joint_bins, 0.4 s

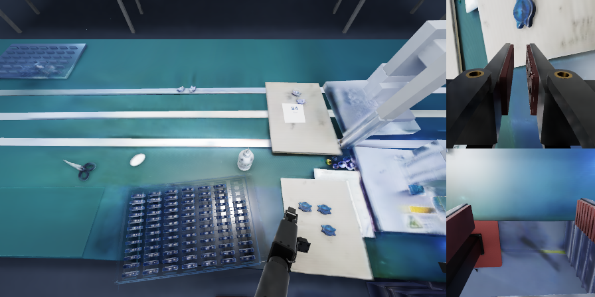R joints -69 61 126 -111 45 142 15, 444 -434 115, 1 1 -100, 1 -100 -1, 86. L joints 30 84 -35 -82 -24 64 21, 573 -42 74, 53 -45 -72, -74 17 -65, 11. Camera 508 165 641, 46 1 -89, 1 -100 -1

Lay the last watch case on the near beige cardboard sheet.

128 128 128 128 128 128 128 255 107 105 79 159 30 170 149 40
